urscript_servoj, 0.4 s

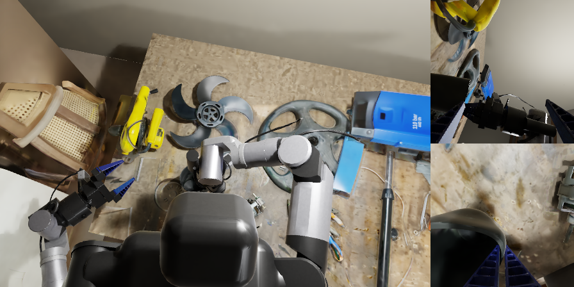R joints -96 -31 101 -97 -87 58 43, 292 -15 122, 0 -2 -100, -69 -72 1, 9. L joints 18 26 22 -96 123 69 80, 313 258 234, 71 -70 -10, 30 18 94, 103. Camera 25 -28 1323, 34 0 -94, 4 -100 1
servoj([-1.6835, -0.5348, 1.7624, -1.6988, -1.5183, 1.0111, 0.7470]) # right
rq_move(233) # right
servoj([0.3201, 0.4516, 0.3781, -1.6709, 2.1449, 1.2053, 1.3901]) # left
rq_move(0) # left

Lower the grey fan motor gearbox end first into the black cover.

servoj([-1.6829, -0.5368, 1.7625, -1.7023, -1.5170, 1.0074, 0.7502]) # right
rq_move(167) # right
